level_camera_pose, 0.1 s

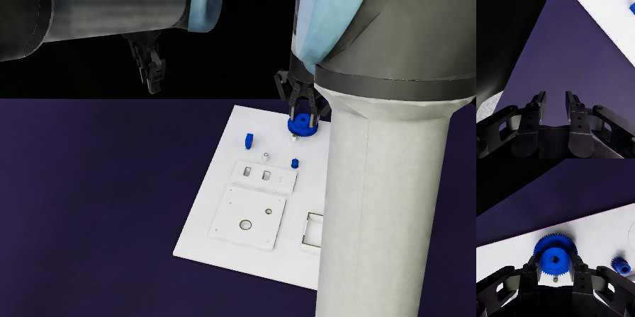R 130 664 721, 0 100 0, 86 0 -52, 31. L -167 585 734, 0 100 0, 49 0 -87, 26. Camera 713, 0 74 67, 100 0 0
R533666430500600500586500448031 L458646434500600500549500413026

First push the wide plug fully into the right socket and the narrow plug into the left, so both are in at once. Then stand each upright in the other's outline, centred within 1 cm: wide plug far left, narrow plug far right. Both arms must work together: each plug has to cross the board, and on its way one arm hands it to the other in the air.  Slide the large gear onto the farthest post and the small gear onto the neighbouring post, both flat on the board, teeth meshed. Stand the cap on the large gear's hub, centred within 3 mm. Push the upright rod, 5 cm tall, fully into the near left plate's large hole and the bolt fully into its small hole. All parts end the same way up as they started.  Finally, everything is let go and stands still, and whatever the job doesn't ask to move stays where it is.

R533667430500600500586500448000 L458646434500600500550500413026
